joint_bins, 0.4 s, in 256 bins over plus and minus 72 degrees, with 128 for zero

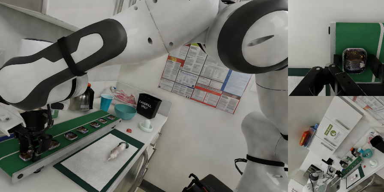R joints 62 43 -22 -93 17 132 96, 497 476 58, 1 -2 -100, 89 46 0, 55. Camera 35 532 432, 69 -69 -23, -63 -72 29

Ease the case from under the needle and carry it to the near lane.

136 108 123 108 123 129 131 255
